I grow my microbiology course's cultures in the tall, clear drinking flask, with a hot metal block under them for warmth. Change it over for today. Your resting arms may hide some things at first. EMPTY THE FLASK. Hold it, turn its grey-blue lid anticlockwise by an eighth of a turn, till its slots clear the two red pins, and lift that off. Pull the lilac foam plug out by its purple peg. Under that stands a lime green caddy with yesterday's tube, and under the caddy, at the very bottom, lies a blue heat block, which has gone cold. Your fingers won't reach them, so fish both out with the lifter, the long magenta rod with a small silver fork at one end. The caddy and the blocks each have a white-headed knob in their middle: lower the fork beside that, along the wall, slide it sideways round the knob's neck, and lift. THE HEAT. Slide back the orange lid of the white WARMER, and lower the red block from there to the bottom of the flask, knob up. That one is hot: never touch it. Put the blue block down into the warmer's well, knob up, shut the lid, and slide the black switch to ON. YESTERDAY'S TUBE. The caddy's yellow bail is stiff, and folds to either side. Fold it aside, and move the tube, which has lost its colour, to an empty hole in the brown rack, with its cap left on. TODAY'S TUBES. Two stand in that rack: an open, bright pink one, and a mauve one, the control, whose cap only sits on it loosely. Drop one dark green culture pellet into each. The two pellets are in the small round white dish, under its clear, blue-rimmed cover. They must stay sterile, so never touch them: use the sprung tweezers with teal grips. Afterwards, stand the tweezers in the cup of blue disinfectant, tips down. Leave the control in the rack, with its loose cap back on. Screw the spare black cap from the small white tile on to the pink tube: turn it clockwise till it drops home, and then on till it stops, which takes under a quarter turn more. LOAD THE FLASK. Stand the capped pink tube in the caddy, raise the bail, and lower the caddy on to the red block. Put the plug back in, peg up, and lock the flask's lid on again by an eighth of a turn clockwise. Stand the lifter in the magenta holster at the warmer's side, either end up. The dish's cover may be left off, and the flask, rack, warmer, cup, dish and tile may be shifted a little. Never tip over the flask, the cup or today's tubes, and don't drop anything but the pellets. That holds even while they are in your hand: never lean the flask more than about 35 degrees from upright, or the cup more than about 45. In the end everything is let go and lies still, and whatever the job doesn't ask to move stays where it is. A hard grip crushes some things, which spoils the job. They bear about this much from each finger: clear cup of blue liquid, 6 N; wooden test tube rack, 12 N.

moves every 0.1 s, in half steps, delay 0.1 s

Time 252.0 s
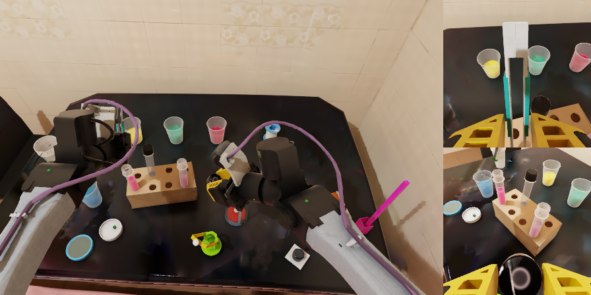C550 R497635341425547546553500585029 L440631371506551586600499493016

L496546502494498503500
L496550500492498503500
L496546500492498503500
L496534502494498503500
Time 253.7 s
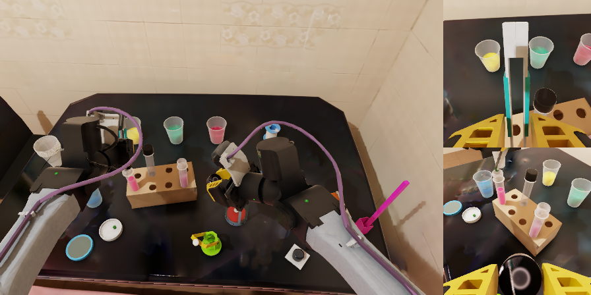C550 R497635341425547546553500585029 L439637371506553584600499494016

L502500500500500500504
L502500500
hold
hold
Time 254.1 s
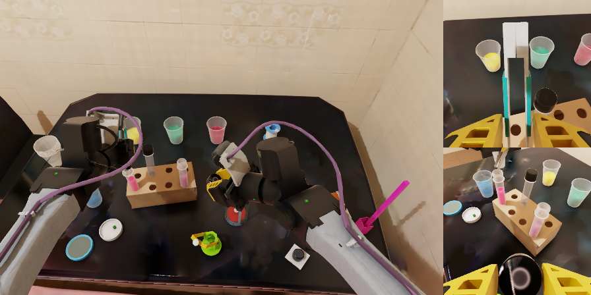C550 R497635341425547546553500585029 L439637371505553584600499494019

hold
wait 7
L500482498
L500464498498500500500
L495458492496500500500
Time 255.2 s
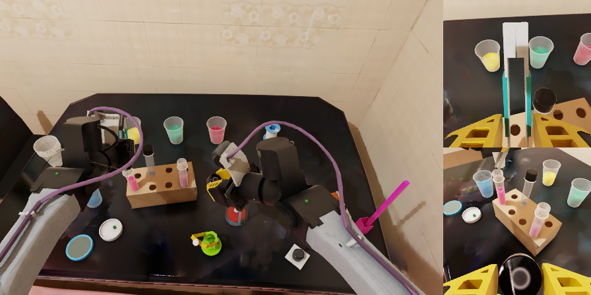C550 R497635341425547546553500585029 L440637371506554584600499494019

L493452489494498501500
L481450471500494500500
L470448456506492499500
L460472437508488499500
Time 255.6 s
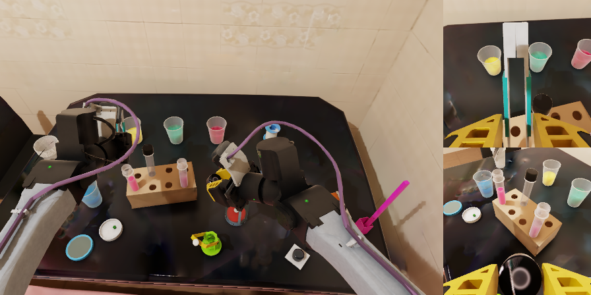C550 R497635341425547546553500585029 L439632370505554584600499494019

L455490422514486499500
L455516422510486499500
L458536433508486499500
L461538447510486499500
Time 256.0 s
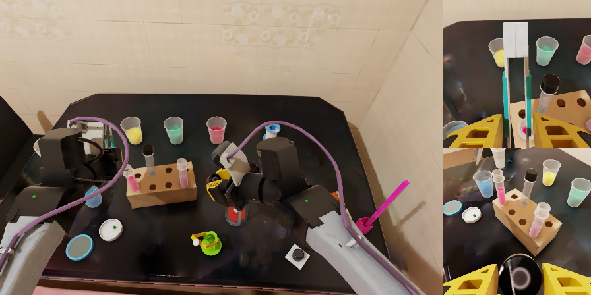C550 R497635341425547546553500585029 L434635359500551586600500500019

L463540449512486501500
L466540453514486501500
L466538459514486501500
L467542463514486501500
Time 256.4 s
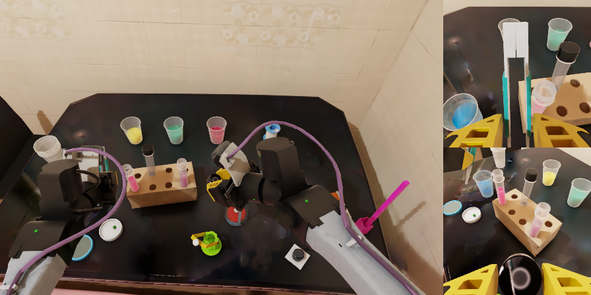C550 R497635341425547546553500585029 L430647350496550587600500505019

L469548469514488501500
L471550470516488501500
L474548476516490501500
L480546482516492501500
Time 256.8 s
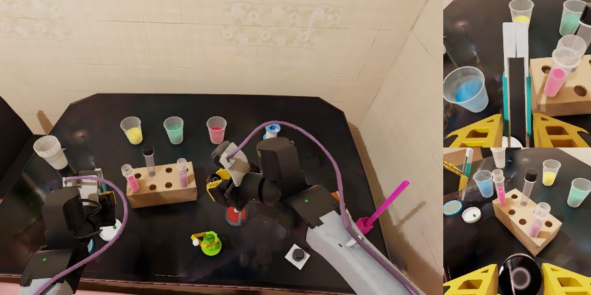C550 R497635341425547546553500585029 L426660344491549587599500511019

L485546489516494501500
L490534495514496501500
L492526501510496501500
L493514507508498499500
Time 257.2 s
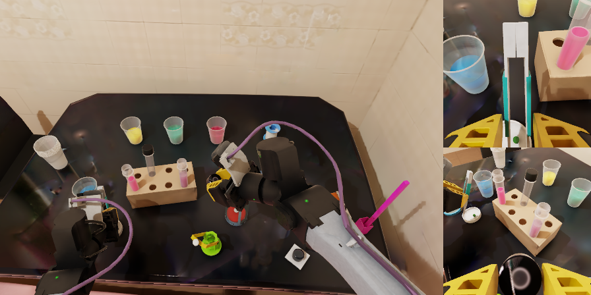C550 R497635341425547546553500585029 L425672341489549587599500512019

L491510507506498499500
L493512509502498500500
L493514507498498498500
L493512509496498498500
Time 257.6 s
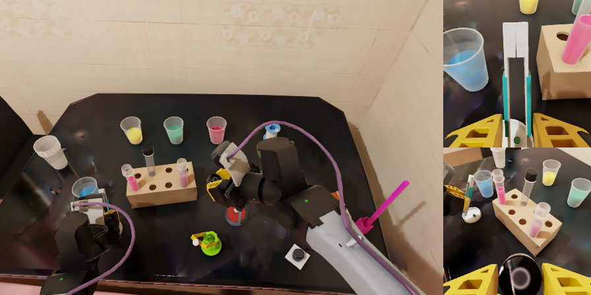C550 R497635341425547546553500585029 L425675342489549586599500513019

L495510506
L495504506500498498500
L495502506500498498500
L495504506498498498500
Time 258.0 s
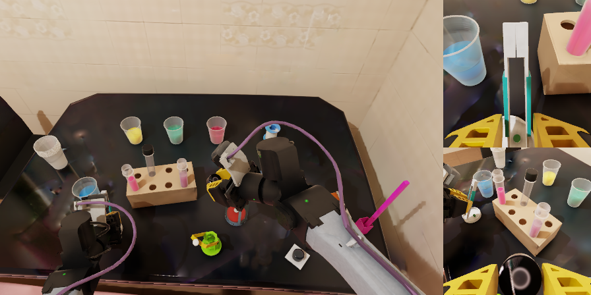C550 R497635341425547546553500585029 L425678342489552585599500513019

L495506506498498498500
L495500506
L495492506
L494488505
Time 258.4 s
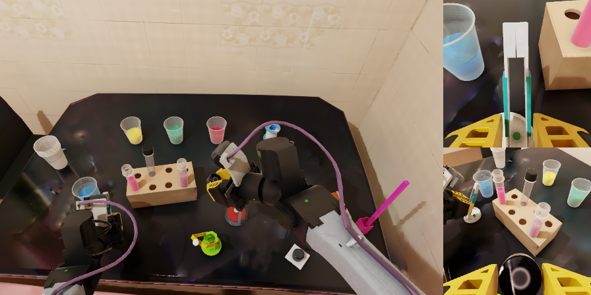C550 R497635341425547546553500585029 L425681342489555583599500513019

L494490503
L494490503
L494490503
L496492502
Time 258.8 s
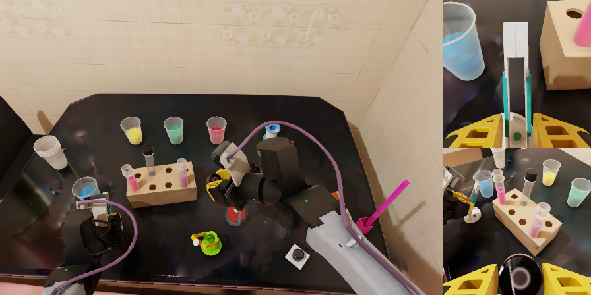C550 R497635341425547546553500585029 L424681342489555583599500514019

L498492502
L500492502
L500494502
L500494502
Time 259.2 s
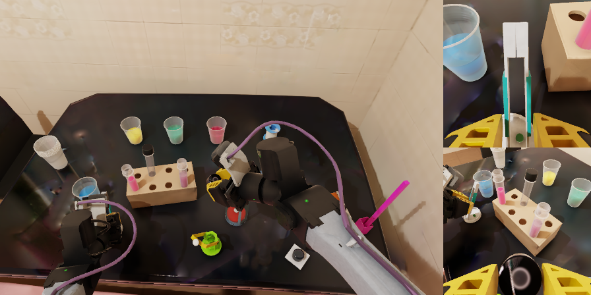C550 R497635341425547546553500585029 L424680342488554583599500514019

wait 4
L501494510504502500500
L502488518508502501500
L502488524508502501500
L502490526508502501500
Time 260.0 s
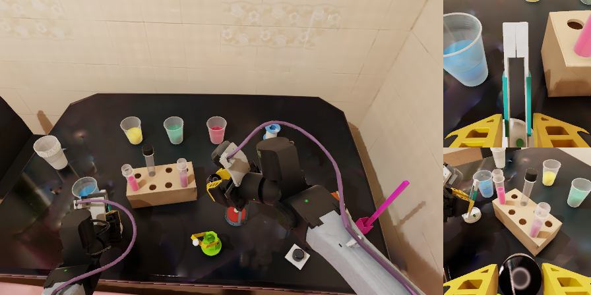C550 R497635341425547546553500585029 L423678344488551585599500514019

L502496526506502501500
L502492526508502501500
L502492526508502501500
L502492526508502501500
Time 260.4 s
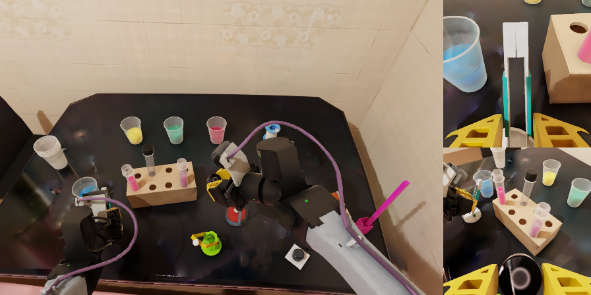C550 R497635341425547546553500585029 L423680347488550586599500514019

L504500520504502500500
L503506514500502500500
L505508510498502500500
L505514508496504500500
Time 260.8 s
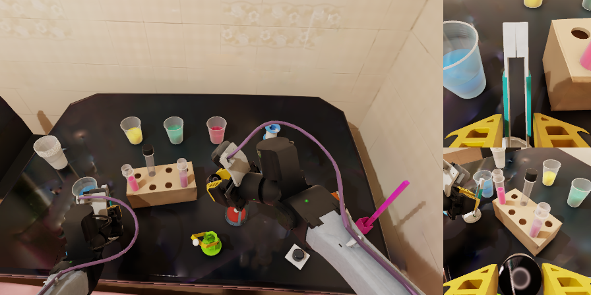C550 R497635341425547546553500585029 L423680348488550586599500514019

L505510508
L506506505
L506500505
L506500505
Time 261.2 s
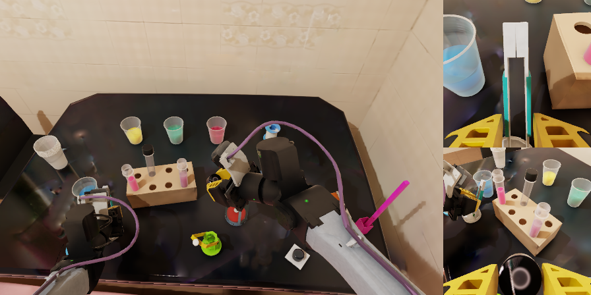C550 R497635341425547546553500585029 L423682348488551585599500514019

L506500505
L506500505
L506502505500502500494
L504500504500502500494
L502498504
L502498502
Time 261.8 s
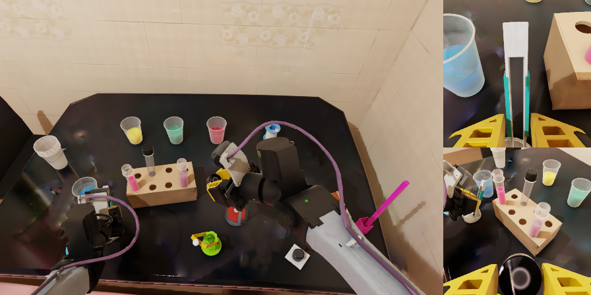C550 R497635341425547546553500585029 L423682349488551585599500514016

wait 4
L502492500502502500500
L502484498504502502500
L502470500510500501500
L502460500514500501500
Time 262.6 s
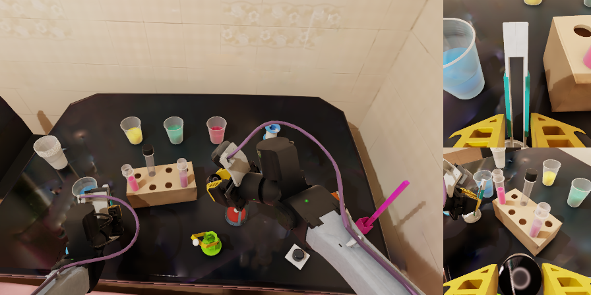C550 R497635341425547546553500585029 L423680349488549586599500514016

L502466498512500501500
L500476496508500501500
L500490496
L500498496
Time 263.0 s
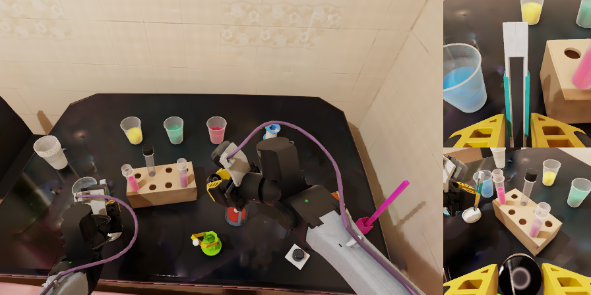C550 R497635341425547546553500585029 L423675350488543590599500514016

L499500494
L499500494
L499500494
L499500494
L500502496
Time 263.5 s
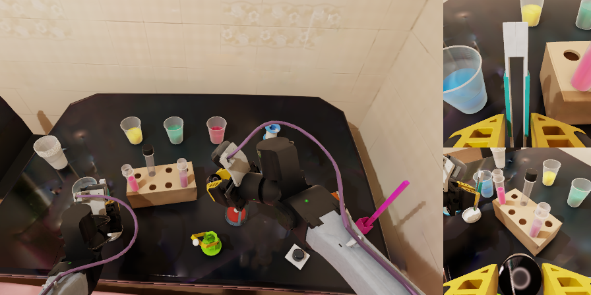C550 R497635341425547546553500585029 L423674350488542590599500514016

L500506496
L500506496
L500504498
hold
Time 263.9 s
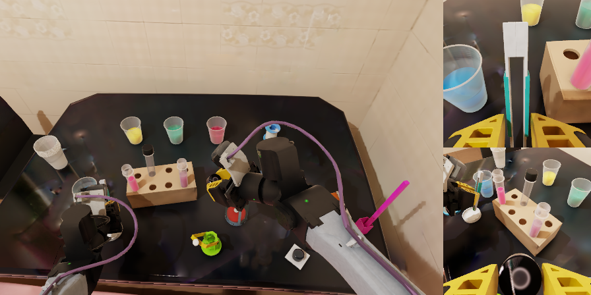C550 R497635341425547546553500585029 L423675349488543589599500514016

hold
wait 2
L509490493496504500500
L521482484494508499500
L540464470492514499500
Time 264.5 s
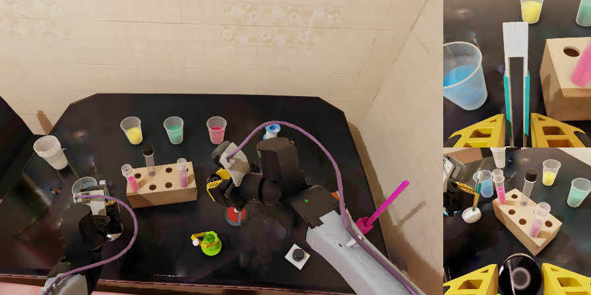C550 R497635341425547546553500585029 L424673349488544589599500513016

L557456459488522499500
L573446460486528499500
L579440463482530500500
L588440478480534502500
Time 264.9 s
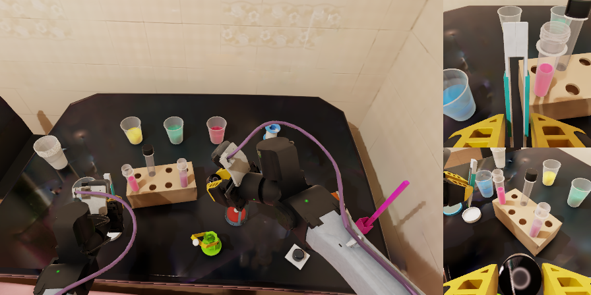C550 R497635341425547546553500585029 L435658345501540592600499499016

L589438490480534502500
L587436503484532503500
L586440517484530503500
L585444531484526505500
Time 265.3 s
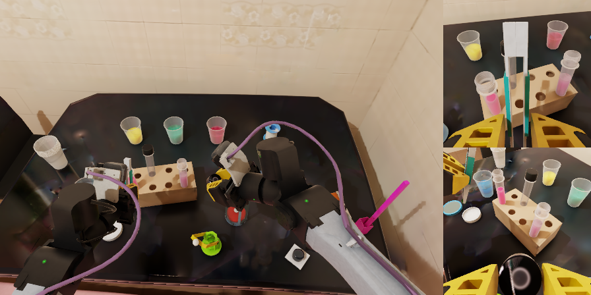C550 R497635341425547546553500585029 L450641345521542588597499478016

L586442541486524505500
L576454548488518503500
L564466549492514503500
L556478547492510503500
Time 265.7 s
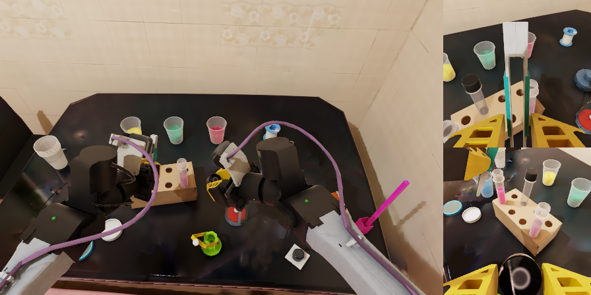C550 R497635341425547546553500585029 L464631353531546583594499465016

L539486531494508503500
L538486543496506500500
L539490553
L550488570498506502500
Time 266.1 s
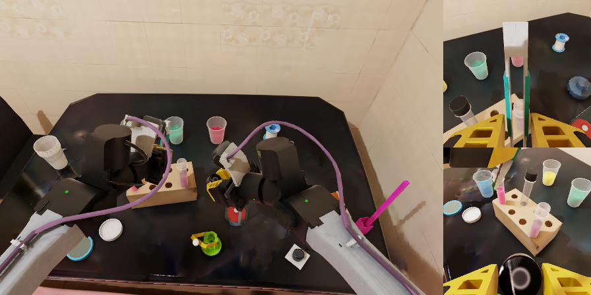C550 R497635341425547546553500585029 L470626360534547582593499462016

L543496554498506502500
L531512560498502502500
L526522566498500500500
L525526574498498500500
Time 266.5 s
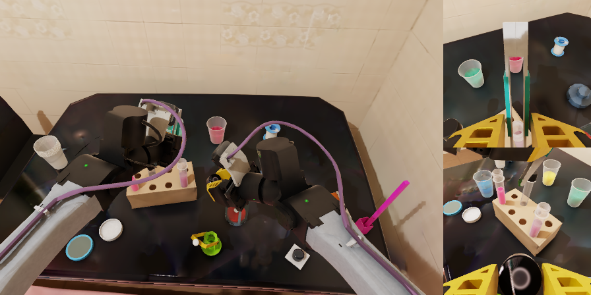C550 R497635341425547546553500585029 L475626369534550580592499461016

L522534564
L520532550502500500500
L515520537
L511524529
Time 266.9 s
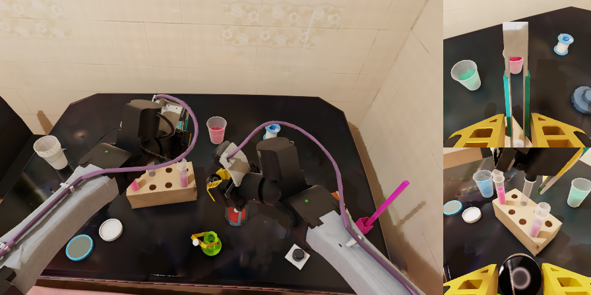C550 R497635341425547546553500585029 L478632375534552578592499461016

L508528521
L506536518
L503544514
L503548512
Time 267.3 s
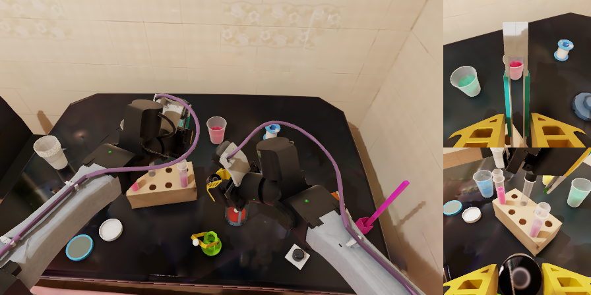C550 R497635341425547546553500585029 L478632376534550580592499461016

L503546510496500502500
L503548508
L501550506494500503500
L501546508494500503500
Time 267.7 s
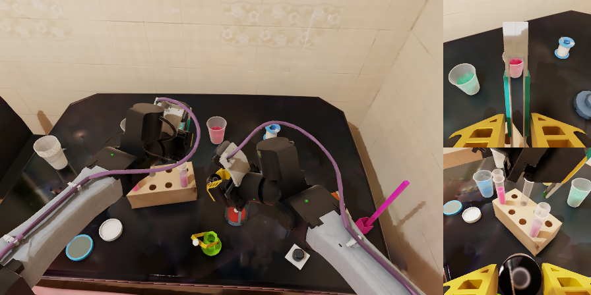C550 R497635341425547546553500585029 L478634376534550580592499461016

L503538508
L503534510
L503534510
L503534510
L503534510
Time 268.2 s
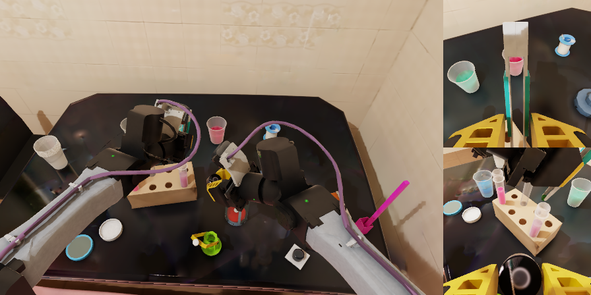C550 R497635341425547546553500585029 L478635376534550579592499461016

L501530506
L500520504
L500506502
hold
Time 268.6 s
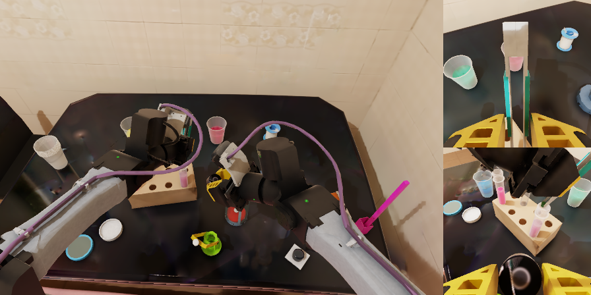C550 R497635341425547546553500585029 L479639377534552578592499461016

hold
hold
hold
hold
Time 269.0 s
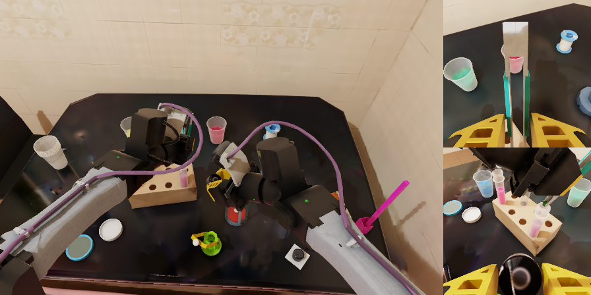C550 R497635341425547546553500585029 L479639377534552579592499461016

hold
hold
L498500500498500500504
hold
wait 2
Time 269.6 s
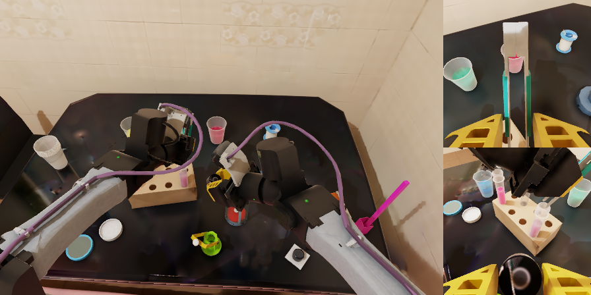C550 R497635341425547546553500585029 L479639377534552578592499461019

hold
hold
hold
hold
hold
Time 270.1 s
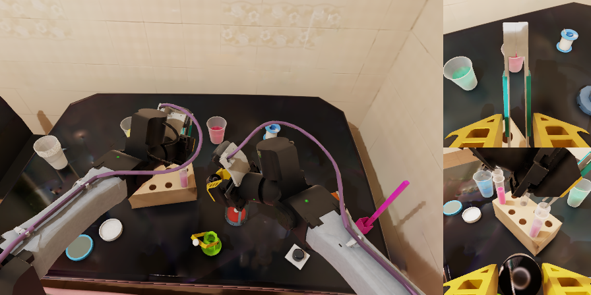C550 R497635341425547546553500585029 L478640377534552578592499461019

hold
L500496500
L500494502
L500494502
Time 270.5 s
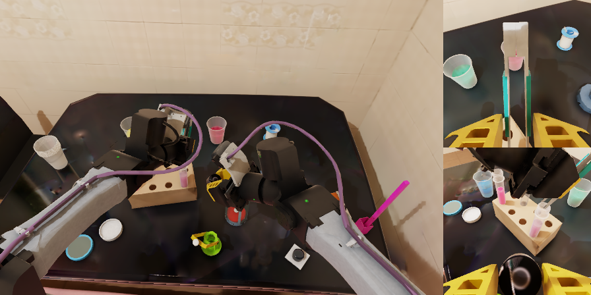C550 R497635341425547546553500585029 L478640377534553578592499461019

L500494502
L502494502
L502494500
hold
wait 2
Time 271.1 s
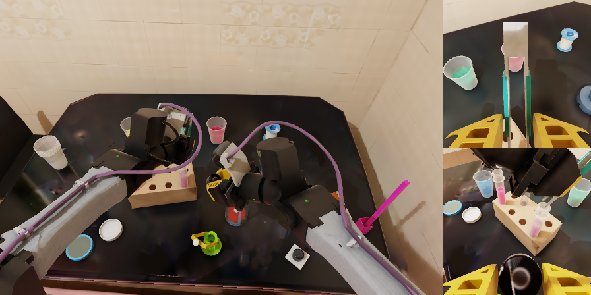C550 R497635341425547546553500585029 L478639377534552578592499461019

L500478498
L500456498
L497446494
L493452491
L471458484500494500500
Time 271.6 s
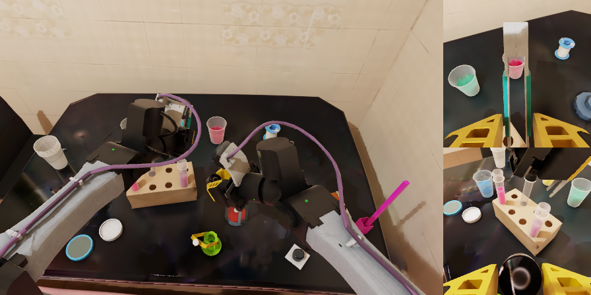C550 R497635341425547546553500585029 L479631378534550579592499461019

L448452482506488499500
L424452481508482497500
L410448476512480497500
L403454474514478497500
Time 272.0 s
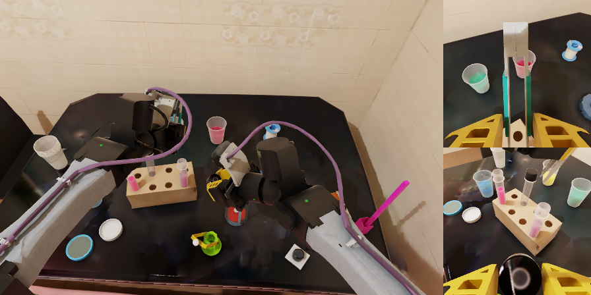C550 R497635341425547546553500585029 L469626378528549582595499468019

L403474474512478497500
L407498474508478499500
L410506478506478499500
L412504480508478499500
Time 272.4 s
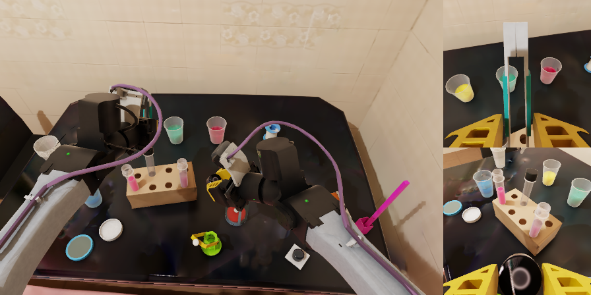C550 R497635341425547546553500585029 L453623375517546587598499481019

L414500481512478499500
L414498481514478499500
L444492485514486501500
L445494487514486501500
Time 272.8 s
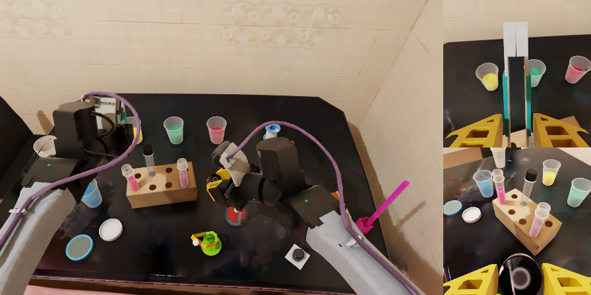C550 R497635341425547546553500585029 L438625373505545589600499495019

L439498487516484501500
L418504485516478501500
L414510485516476503500
L421512487516476503500
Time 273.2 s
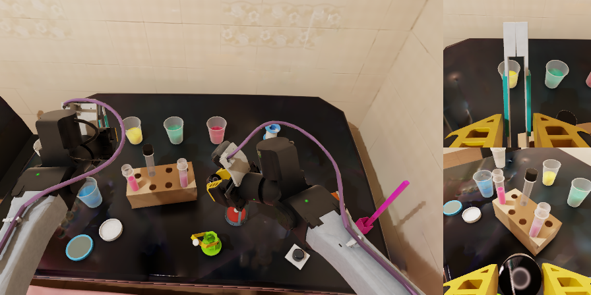C550 R498635341425547546553500585029 L426628372494543590600499507019

L423514489518478504500
L447504491516484505500
L445504491518484504500
L441508489521482506500
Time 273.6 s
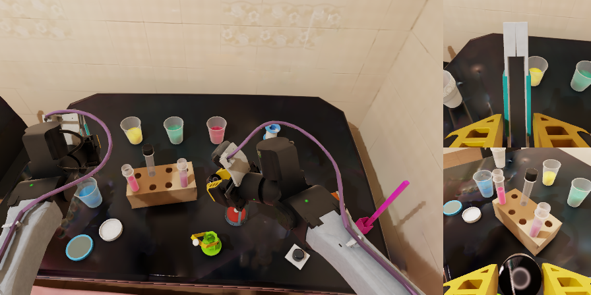C550 R498635341425547546553500585029 L416633371485541590599499517019

L426520484521478506500
L434536484521480506500
L447540489523484508500
L457540492521486508500
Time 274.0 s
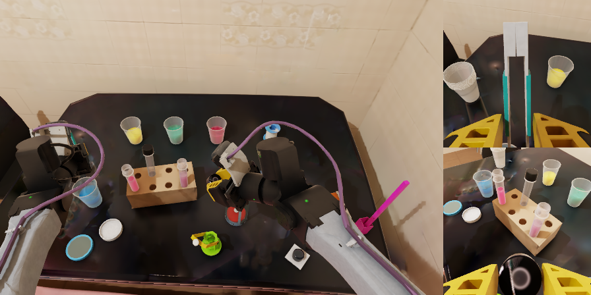C550 R498635341425547546553500585029 L405642369474538589596499528019

L470538497519490506500
L480532502515494507500
L488530501512496505500
L492526499510496505500
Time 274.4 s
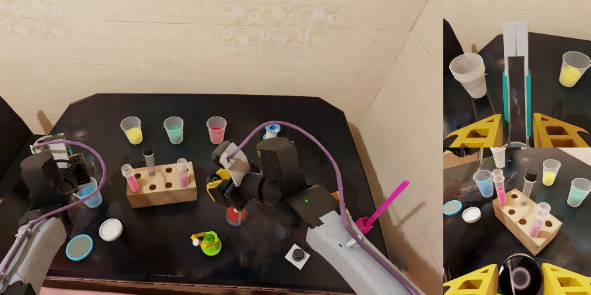C550 R498635341425547546553500585029 L402650368471534589595499531019

L494518497508496503500
L494518497506496503500
L494518495504496504500
L495522494
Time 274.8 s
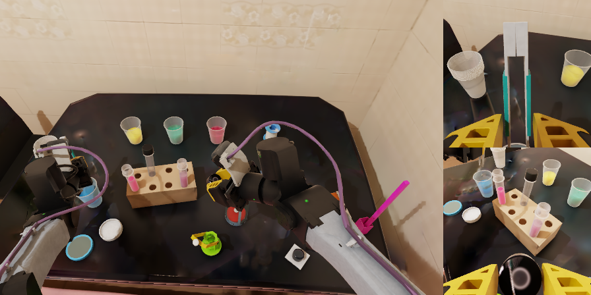C550 R498635341425547546553500585029 L401652369471532590595499531019

L495526492500496502500
L495526492
L495524490
L497520490
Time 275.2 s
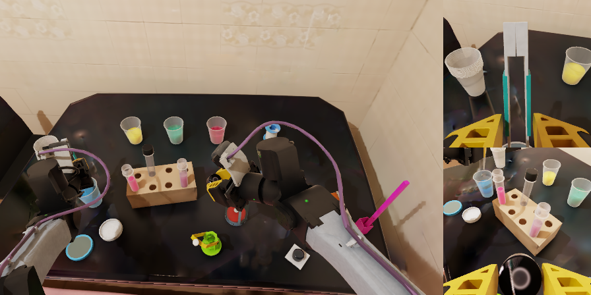C550 R498635341425547546553500585029 L401655369471533590595499531019

L495514490
L495510492
L495510492
L495510490
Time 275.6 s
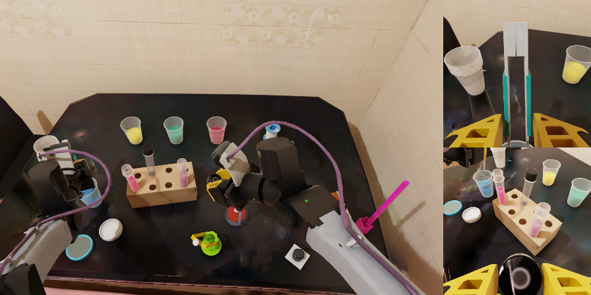C550 R498635341425547546553500585029 L401655369471533590595499531019

L495510490
L495508492
L495502494
L496498498
